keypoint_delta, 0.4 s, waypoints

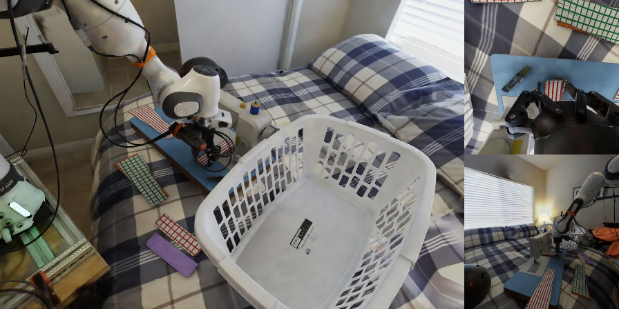R -94 646 633, -8 100 -2, -77 -5 64, 66. Camera 732, 1 70 71, 100 -2 0

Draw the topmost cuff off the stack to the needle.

R500500500477499518522501480
